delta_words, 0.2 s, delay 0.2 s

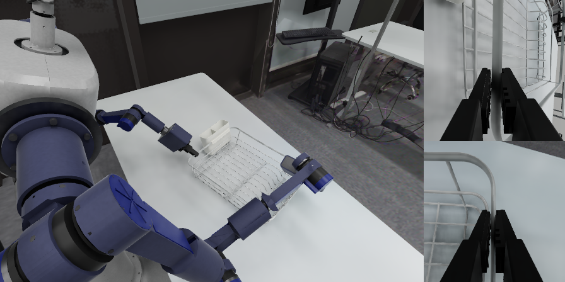R 349 738 599, 37 82 44, 76 0 -65, 4. L -69 739 733, 76 62 -20, 49 -74 -46, 7. Camera 822, 0 67 74, 100 0 0

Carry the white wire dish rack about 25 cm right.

R up 15 near 1 cw 1 close 4 L up 15 close 7
